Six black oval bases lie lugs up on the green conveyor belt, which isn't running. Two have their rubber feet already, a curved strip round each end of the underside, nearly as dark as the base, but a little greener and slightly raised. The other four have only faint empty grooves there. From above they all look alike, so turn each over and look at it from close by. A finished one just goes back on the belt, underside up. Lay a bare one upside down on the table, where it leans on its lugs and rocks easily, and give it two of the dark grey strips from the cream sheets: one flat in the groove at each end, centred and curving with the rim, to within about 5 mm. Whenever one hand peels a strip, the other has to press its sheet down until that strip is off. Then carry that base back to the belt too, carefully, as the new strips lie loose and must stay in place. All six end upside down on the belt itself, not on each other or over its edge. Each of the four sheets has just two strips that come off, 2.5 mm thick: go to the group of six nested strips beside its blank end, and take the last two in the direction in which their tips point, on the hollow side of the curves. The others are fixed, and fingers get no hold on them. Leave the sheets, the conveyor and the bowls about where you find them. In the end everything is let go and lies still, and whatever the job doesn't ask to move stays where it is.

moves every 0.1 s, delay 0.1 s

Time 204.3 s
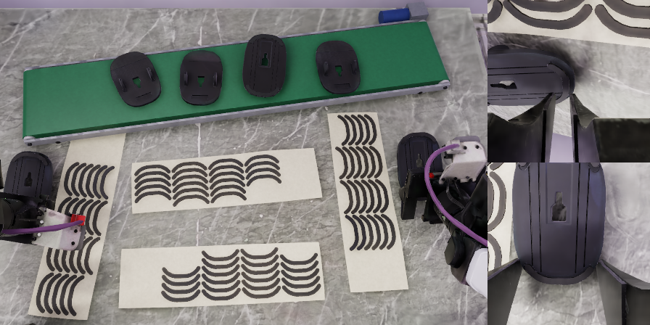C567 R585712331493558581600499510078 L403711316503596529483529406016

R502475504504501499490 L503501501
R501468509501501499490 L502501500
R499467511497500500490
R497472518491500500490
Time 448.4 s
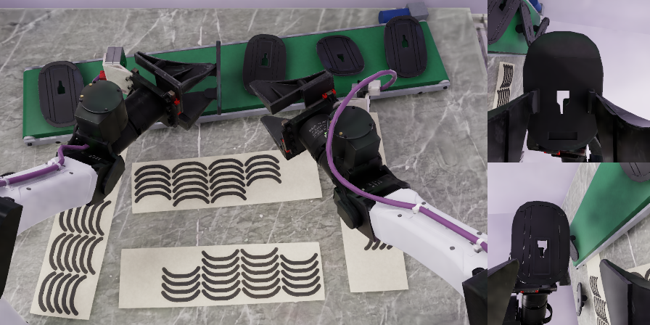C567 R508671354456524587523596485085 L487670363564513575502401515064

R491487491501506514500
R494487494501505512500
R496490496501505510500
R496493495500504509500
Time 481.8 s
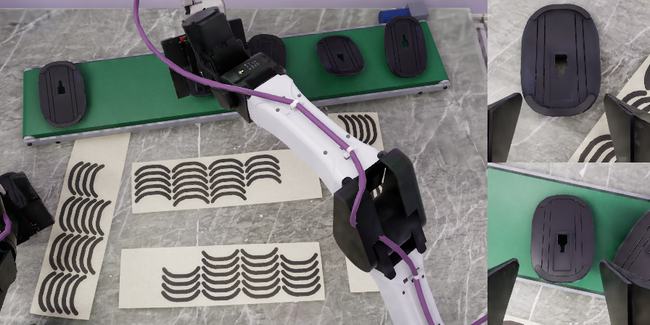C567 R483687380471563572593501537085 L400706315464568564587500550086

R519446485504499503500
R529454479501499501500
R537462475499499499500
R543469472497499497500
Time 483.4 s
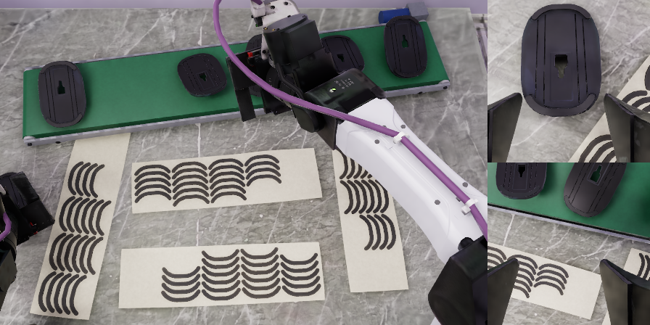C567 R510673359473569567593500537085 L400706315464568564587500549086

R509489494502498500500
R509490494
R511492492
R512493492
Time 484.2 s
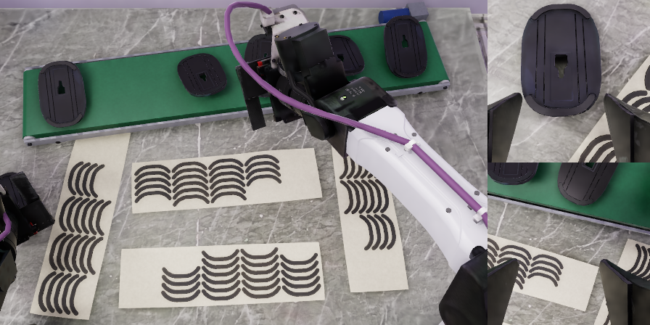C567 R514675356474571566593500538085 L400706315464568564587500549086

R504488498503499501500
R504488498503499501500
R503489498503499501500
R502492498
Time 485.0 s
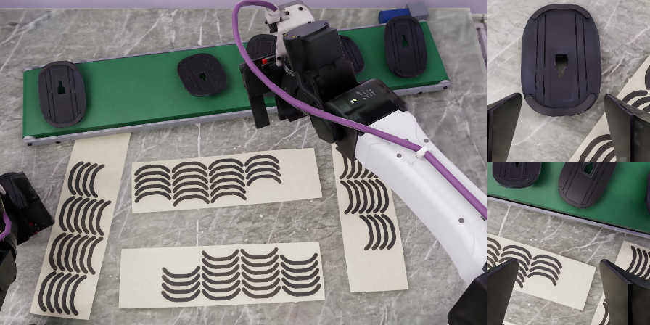C567 R515671356472568568592499539085 L400706314464568563587500549086

R500503500
R500503500
R500503500
R500503500
R500503500
R500503500
R500503500
R500503500
R500503500
R500503500
R500503500
R500503500
R500502500
R500502500
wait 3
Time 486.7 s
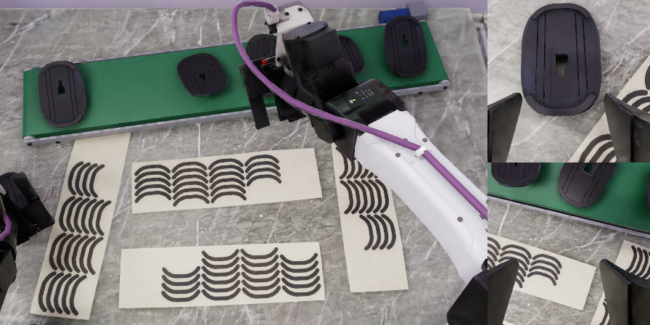C567 R515671356472568567592499539085 L400706314464568563587500549086

hold
L499500502
L497500503501499501500
L495499505501498502500
L494497508503498502500
L495496508503498502500
L496494508504498502500
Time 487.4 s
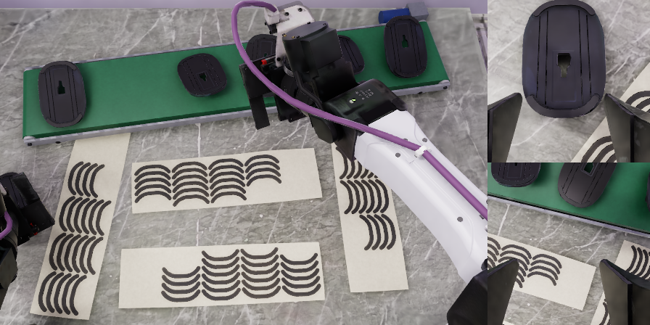C567 R515671356472568567592499539085 L399707314463570561586502550086

L497494507504499502500
L497494507504499502500
L498494506504499501494
L498495505503499501494
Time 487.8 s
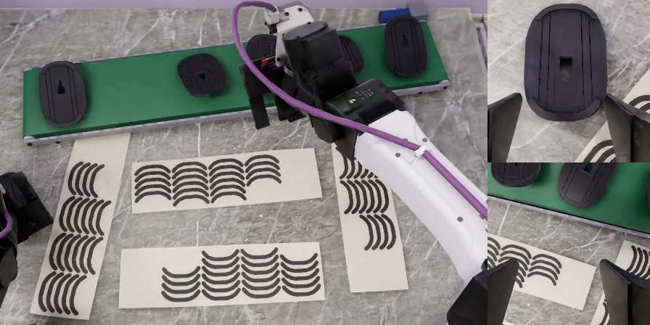C567 R515671356472568567592499539085 L399707315462569562586502551085

L498496504503499501493
L499497504
L500498503502500500492
L500499501501500500494
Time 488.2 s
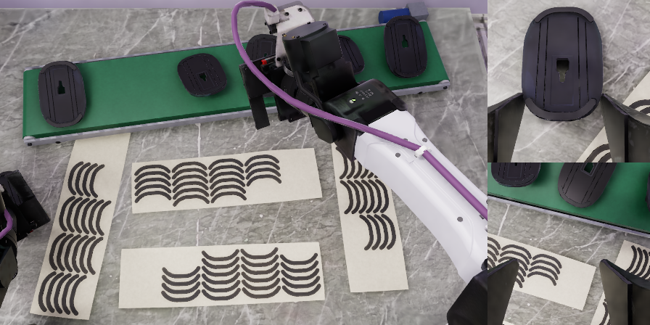C567 R515671356472568567592499539085 L398706316460567563585502552078

L501500500500500500487
L501501500500500499488
L501501500500500500488
hold
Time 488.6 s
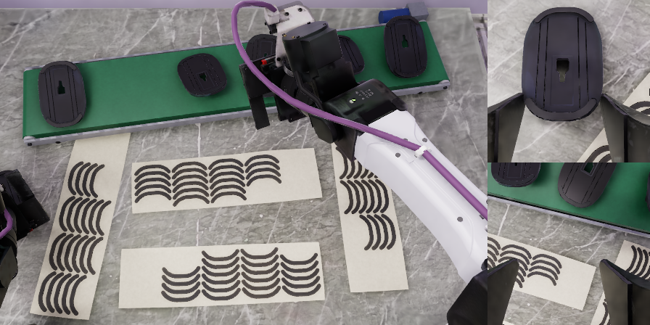C567 R515671356472568567592499539085 L398706316460567563585502552078

L501500500
L501498501501500500490
L500494502502500500490
L500490503504500500490
L501482504505500500490
L501474505506500501490
L506469509506501501490
L510464514506502502490
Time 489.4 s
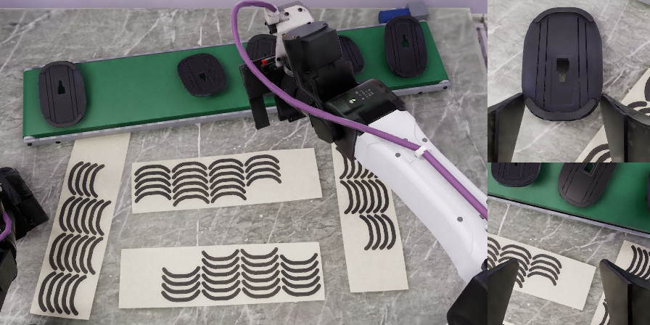C567 R515671356472568567592499539085 L398703316460564566586500552078

L518463523507504503490
L522466528508504504490
L517475522506502503490
L517479525506501503490
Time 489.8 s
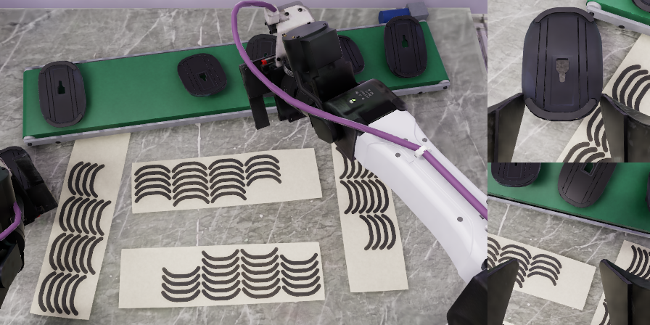C567 R515671356472568567592499539085 L405695322463559572589500545078

L518477530509501503490
L521475535510502503490
L524473539511503503490
L523472541512502502490
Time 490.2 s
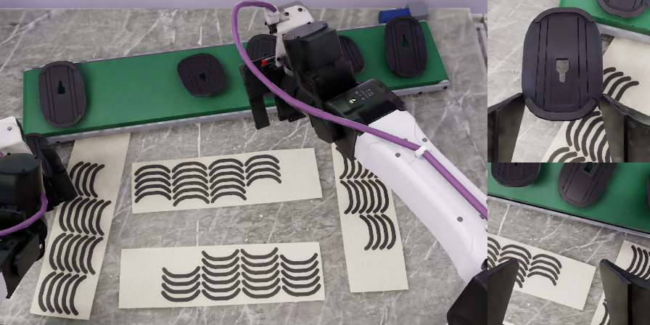C567 R515671356472568567592499539085 L412694328465557575592503540078

L523472540511502501490
L524473542510503500490
L525473543509504500490
L525475541508504500490
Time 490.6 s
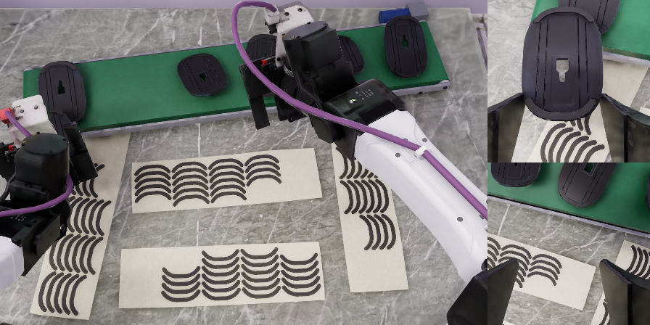C567 R515671356472568567592499539085 L420691338468553579593503535077

L527477541505505499490
L527478541503505499490
L526479539502505499490
L527483538499506498490
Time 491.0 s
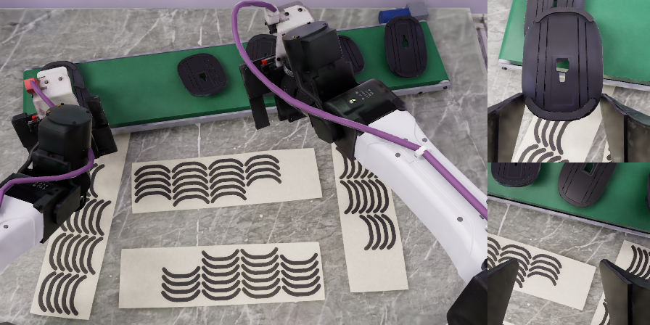C567 R515671356472568567592499539085 L429688350473551582595502531077

L528488536495508498490
L528490534493508497490
L530495534491509497490
L531500531489510497490
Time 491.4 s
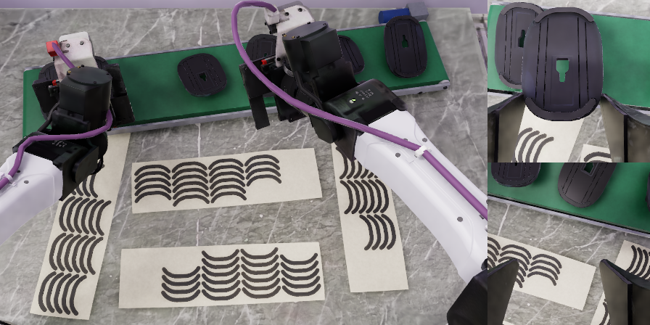C567 R515671356472568567592499539085 L436684362477553582596501526077

L526503525489509497490
L523509519489509497490
L519512514490508497490
L517511512492507498490
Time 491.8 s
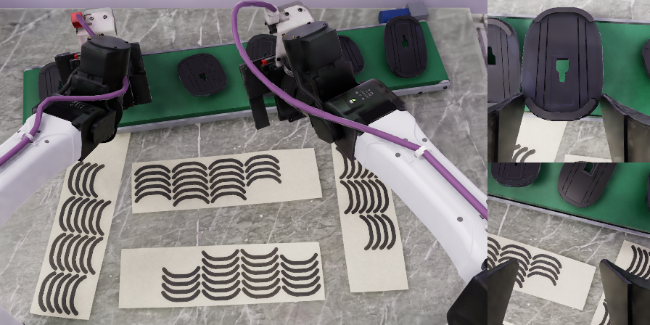C567 R515671356472568567592499539085 L443686370483560578598502520077

L513512509494505498490
L510510505496504498490
L508507504497504498490
L508505505499503498490
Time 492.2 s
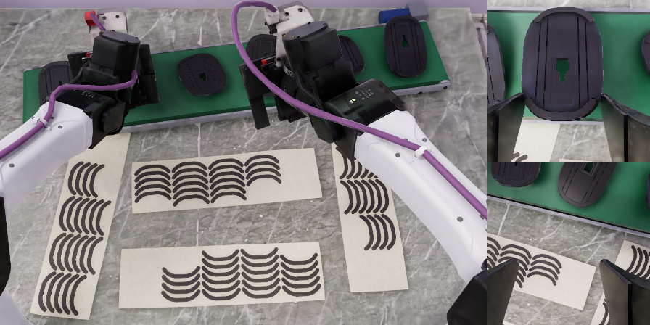C567 R515671356472568567592499539085 L446692372485565575598502517077

L507501505499503498490
L506501505500503498490
L506501505501503498490
L506502505501503498490
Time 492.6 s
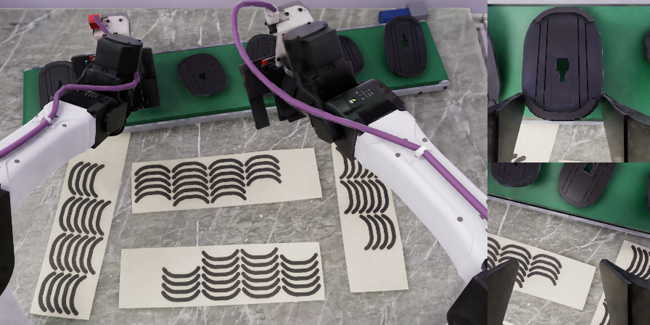C567 R515671356472568567592499539085 L446694372486566574599503517077

L505502504501502498490
L504504503
L504505501
L504505501
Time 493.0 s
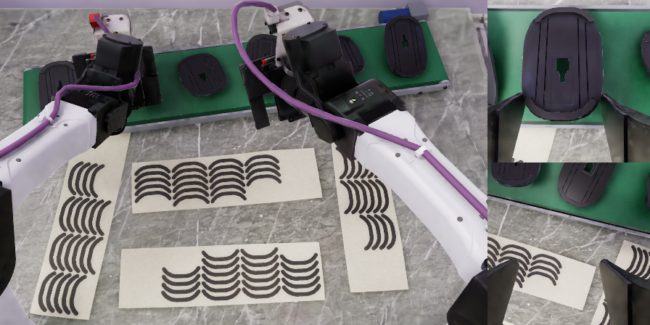C567 R515672356472568567592499539085 L447694374487565575599501516077

L503505500
L503504500
L503503500
L503503499
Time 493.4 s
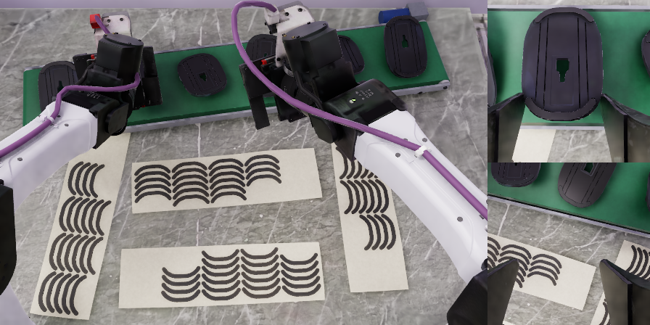C567 R515672356472568567592499539085 L447695374487565575599501516077

L503503499
L503503499
L502502500
hold
hold
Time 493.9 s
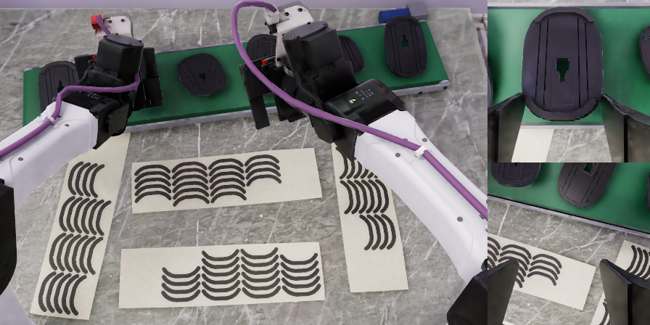C567 R515672356472568567592499539085 L447696373488566574599500515077

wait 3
L499502500
L499504500499500501490
L499507500
L499510499498500501490
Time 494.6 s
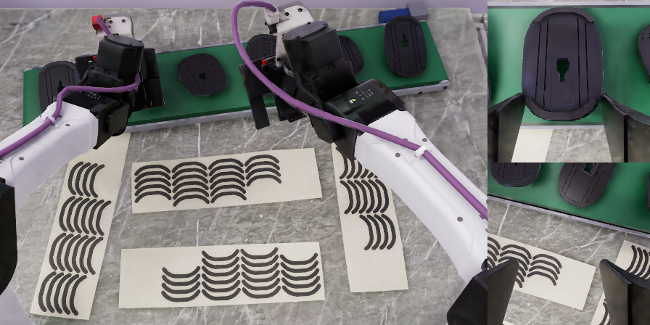C567 R515672356472568567592499539085 L448696373489566574599500515077

L499509499498500501490
L499509498498500501490
L499508498498500501490
L499508498
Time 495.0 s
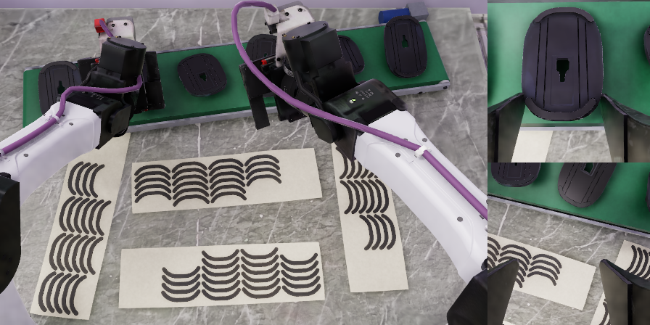C567 R515672356472568567592499539085 L448699373488567573599501515077

L499511498497500502490
L498513497496500502490
L500500500500500500490
hold
L500500499
L500499499
L500498498
L500498497
L500497497
L500496496
L500496496
L500498496499500500505
L500500496
L500500496499500500508
L500501496
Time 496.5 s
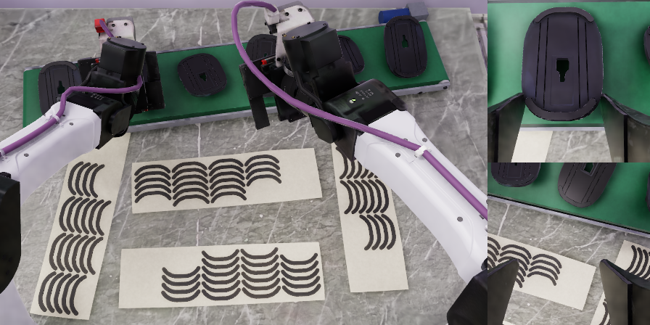C567 R515672356472569567592499539085 L448699373488567573599501515078

L500501496499500500514
L500501496
L500501496
L500500496499500500496
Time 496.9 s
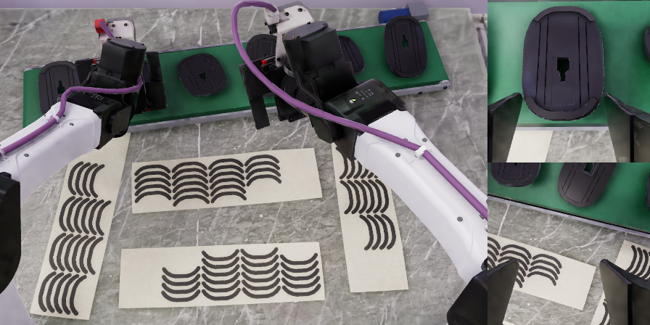C567 R515672356472569567592499539085 L448699373488567573599501515085

L501500497
L501499497500500500504
L501496498
L501493498
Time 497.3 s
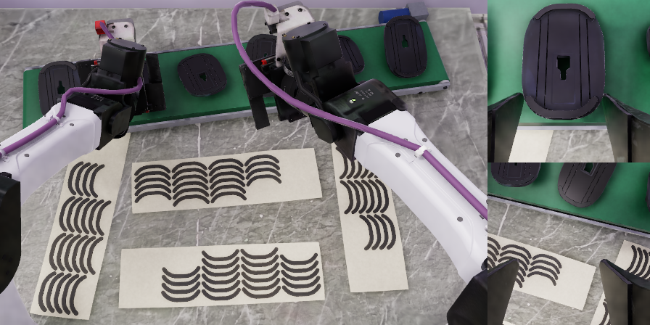C567 R515672356472569567592499539085 L448700373488568573599502515084

L501484500503500499500
L500476501505500499500
L500466502507500498500
L501459502509500497500
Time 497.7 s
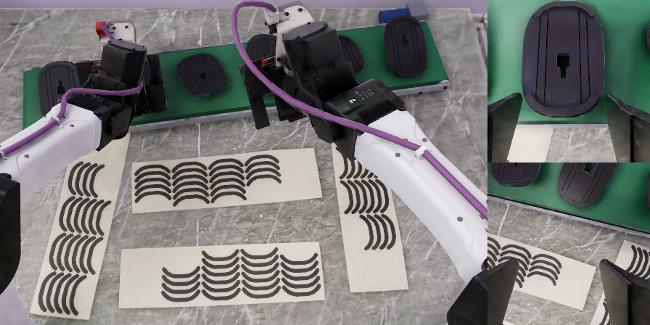C567 R515672356472569567592499539085 L448699372489567573599501514085

L501452501511500497500
L500448500512500496500
L500444495512500496500
L499443491512500496500
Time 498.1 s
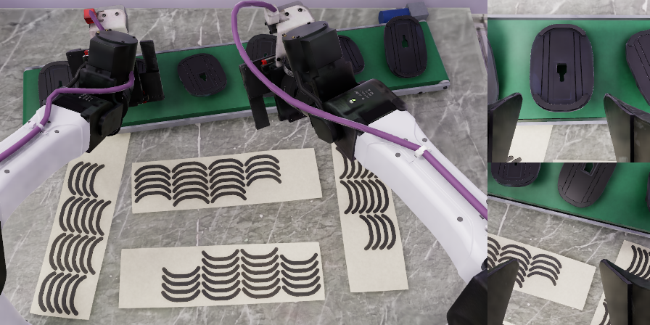C567 R515672356472569567592499539085 L448689373490562578599497514085

L500451480510500497500
L500460471507500498500
L500476472504499499500
L498486480
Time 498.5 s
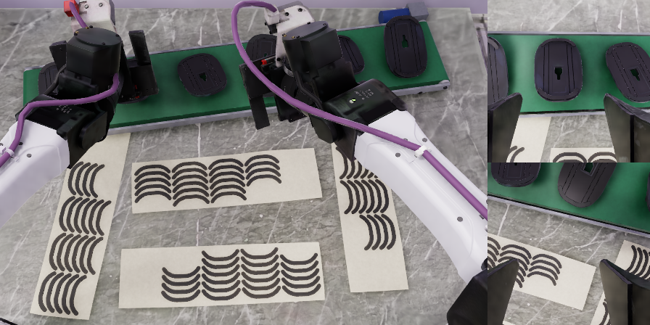C567 R515672356472569567592499539085 L449672368495552585599491512085

L496493487500497500500
L495498490499497501500
L495497492500497501500
L495494494501497500500
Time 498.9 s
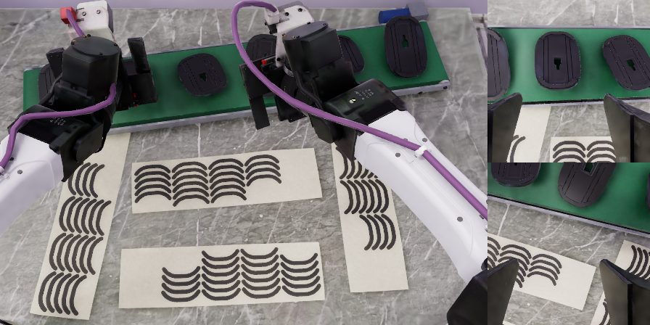C567 R515672356472569567592499539085 L449671364495553585599491511085

L495493497502497500500
L495492498502497500500
L495493498502497500500
L495493499502497500500
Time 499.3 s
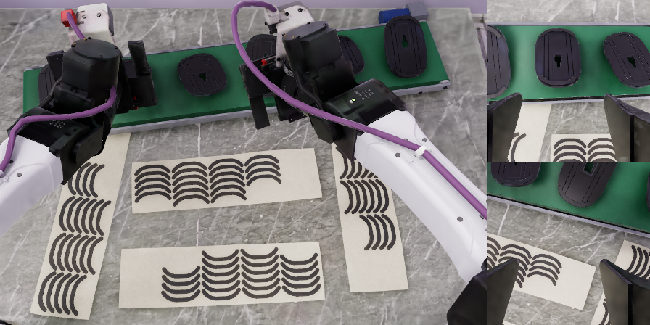C567 R515672356472569567592499539085 L449671363495553585599491511085

L496493499501497500500
L497496499
L498498500
L500498501
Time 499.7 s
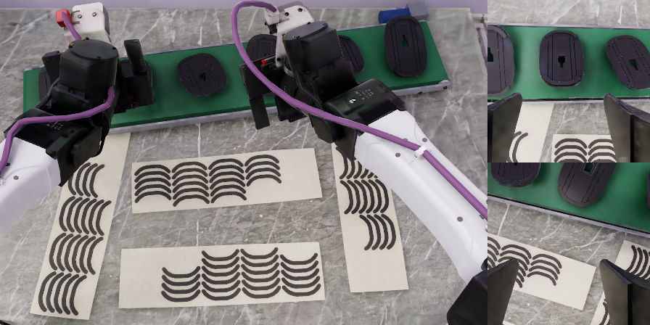C567 R515672356472569567592499539085 L448670362493552585599492514085

L501497501
L501496502
L501496502
L501496502
L502496502
L502496502
L501497502
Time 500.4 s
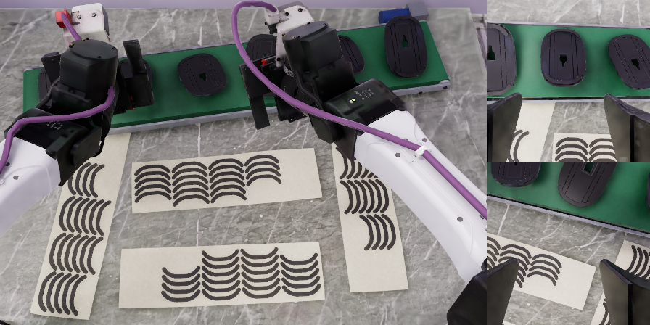C567 R515672356472569567592499539085 L448670362492553585599492514085

L501498501
hold
hold
hold
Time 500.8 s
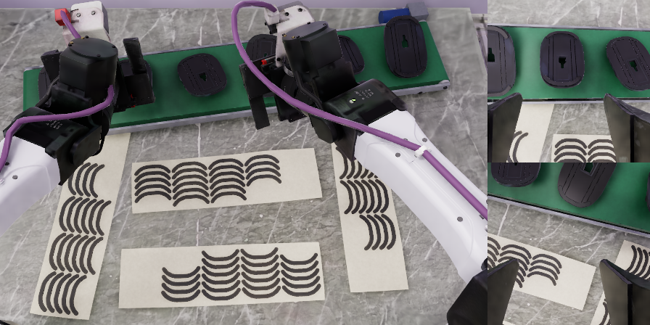C567 R515672356472569567592499539085 L448670362492552585599491514085

hold
hold
hold
hold
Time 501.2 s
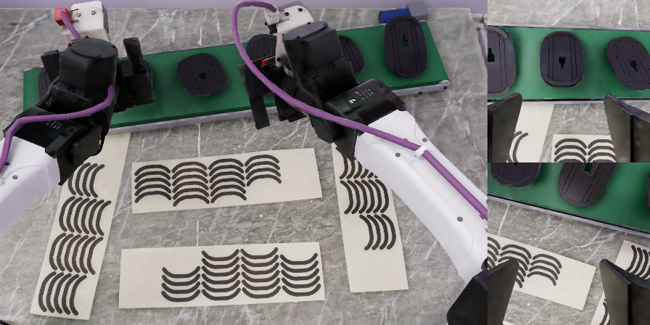C567 R515672356472569567592499539085 L448669362492552585599491514085

hold
hold
hold
hold
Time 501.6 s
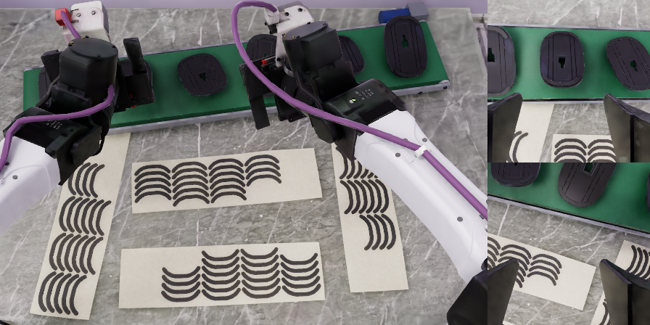C567 R515672356472569567592499539085 L448669362492552585599491514085

hold
hold
hold
hold
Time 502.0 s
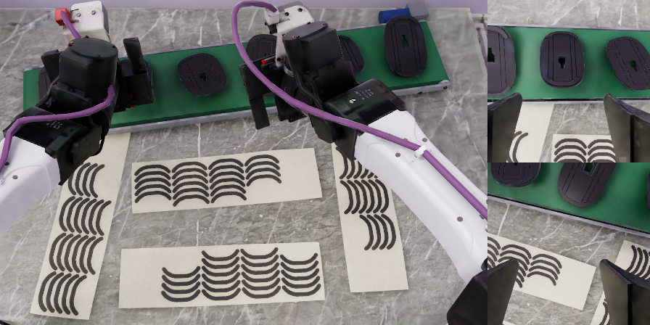C567 R515672356472569567592499539085 L448669362492552585599491514085

done
